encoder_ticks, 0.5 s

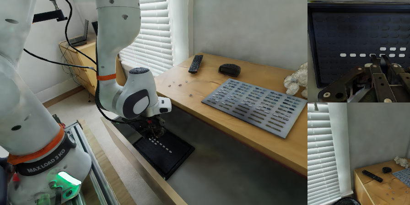R joints 7 39 -8 -155 -16 196 10, 335 9 -145, 2 -1 -100, -10 99 -1, 12. Camera 121 -403 407, 40 69 -60, 79 -60 -16
2131,2497,1957,284,1866,4277,2160,12

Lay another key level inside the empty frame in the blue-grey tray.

2023,2216,2029,185,1832,4093,2144,12
